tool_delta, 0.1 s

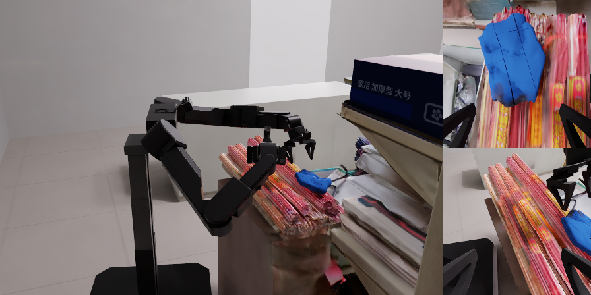R 174 592 1503, 5 49 87, 100 1 -7, 99. L 349 660 1659, 22 86 -47, -92 2 -39, 99. Base. Camera 516, 0 34 94, 100 0 0

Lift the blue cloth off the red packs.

R500500500500500500500 L500497506500499499500 B500500500
